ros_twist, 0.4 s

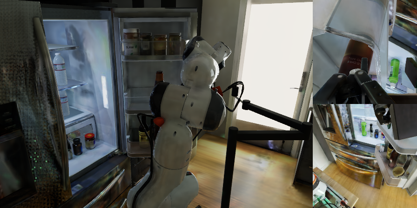R 287 -423 423, 60 22 -77, -56 80 -22, 53. Camera -406 456 789, 65 -68 -34, -72 -69 0

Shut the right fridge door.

twist: {linear: {x: 0.002, y: 0.021, z: -0.019}, angular: {x: 0.00, y: 0.01, z: -0.01}}
gripper: {position: 0.053}
